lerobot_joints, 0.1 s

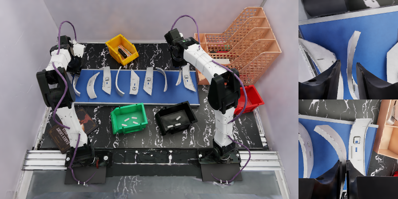R joints 27 117 107 -55 21 12, 440 -143 152, 52 -15 -84, 11 -96 25, 3. L joints 13 120 98 -45 0 25, 450 418 77, 37 9 -92, -17 -97 -16, 24. Camera -203 36 946, 49 -2 -87, -2 -100 1
{"right_j1.pos": 26.6, "right_j2.pos": 117.5, "right_j3.pos": 106.9, "right_j4.pos": -54.7, "right_j5.pos": 20.9, "right_j6.pos": 12.0, "right_grip.pos": 4, "left_j1.pos": 12.6, "left_j2.pos": 120.0, "left_j3.pos": 97.8, "left_j4.pos": -45.3, "left_j5.pos": -0.4, "left_j6.pos": 24.8, "left_grip.pos": 27}

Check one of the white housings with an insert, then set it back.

{"right_j1.pos": 31.6, "right_j2.pos": 115.3, "right_j3.pos": 103.9, "right_j4.pos": -56.1, "right_j5.pos": 35.7, "right_j6.pos": 16.9, "right_grip.pos": 0, "left_j1.pos": 12.9, "left_j2.pos": 120.8, "left_j3.pos": 97.8, "left_j4.pos": -45.2, "left_j5.pos": 0.4, "left_j6.pos": 25.0, "left_grip.pos": 28}
